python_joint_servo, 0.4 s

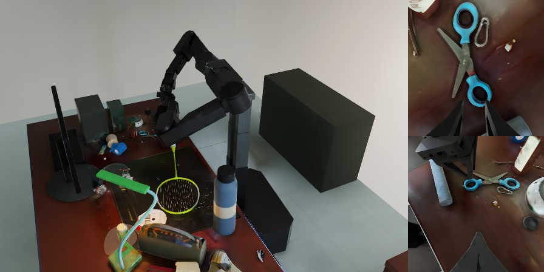R joints -45 92 83 -123 -57 18 8, 373 -281 103, 39 64 -66, 85 -53 0, 0. L joints 65 4 -99 102 68 67 -69, 435 -141 47, 21 -20 -96, -66 -75 1, 25. Torso joints 100. Base. Camera 741 1669 1252, -25 -79 -56, -95 30 0
right.servo_j([-0.784, 1.601, 1.441, -2.138, -0.999, 0.312, 0.140])
right.gripper.move(0.000)
left.servo_j([1.130, 0.064, -1.734, 1.788, 1.190, 1.168, -1.196])
left.gripper.move(0.025)
torso.move(0.100)
base.move(0.000, 0.000, 0.000)

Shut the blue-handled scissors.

right.servo_j([-0.780, 1.604, 1.447, -2.133, -0.997, 0.311, 0.136])
left.servo_j([1.125, 0.064, -1.737, 1.783, 1.190, 1.167, -1.194])
left.gripper.move(0.024)
